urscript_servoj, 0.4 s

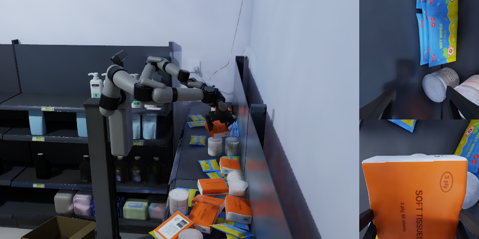R joints -75 44 -61 -77 14 -4 -83, 510 -149 158, -9 33 -94, 92 40 5, 82. L joints 32 121 71 -139 42 36 -28, 508 171 191, 72 -18 -67, -67 8 -74, 59. Camera 473 -1756 788, -9 94 -34, 100 9 0
servoj([-1.3135, 0.7679, -1.0626, -1.3395, 0.2403, -0.0735, -1.4558]) # right
rq_move(23) # right
servoj([0.5514, 2.1056, 1.2320, -2.4330, 0.7405, 0.6201, -0.4823]) # left
rq_move(88) # left

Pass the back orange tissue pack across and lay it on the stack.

servoj([-1.3113, 0.7654, -1.0553, -1.3744, 0.2956, -0.0557, -1.4376]) # right
rq_move(138) # right
servoj([0.6423, 2.0130, 1.3029, -2.4454, 0.5972, 0.3230, -0.5172]) # left
rq_move(87) # left
